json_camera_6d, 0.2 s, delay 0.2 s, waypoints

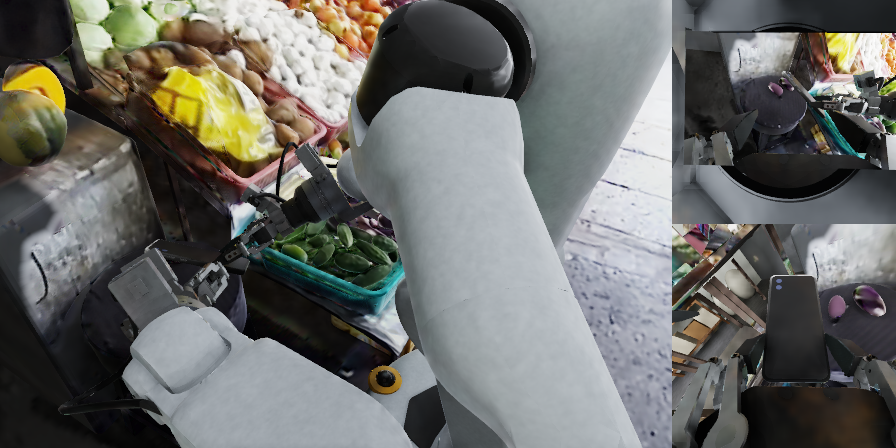R -203 60 903, -86 51 8, -3 -20 98, 78. L -224 89 736, -32 -13 94, 81 -55 20, 98. Camera 687, 0 -75 -66
{"right": {"position": [-0.203, 0.060, 0.903], "rotation": [-0.511, -0.838, -0.189, -0.031, -0.201, 0.979], "gripper": 0.078}, "left": {"position": [-0.224, 0.089, 0.736], "rotation": [-0.492, -0.825, -0.277, 0.811, -0.550, 0.200], "gripper": 0.098}}

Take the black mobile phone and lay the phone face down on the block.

{"right": {"position": [-0.219, 0.080, 0.900], "rotation": [-0.572, -0.764, -0.300, -0.037, -0.341, 0.939], "gripper": 0.061}, "left": {"position": [-0.231, 0.099, 0.720], "rotation": [-0.406, -0.887, -0.218, 0.825, -0.459, 0.329], "gripper": 0.098}}
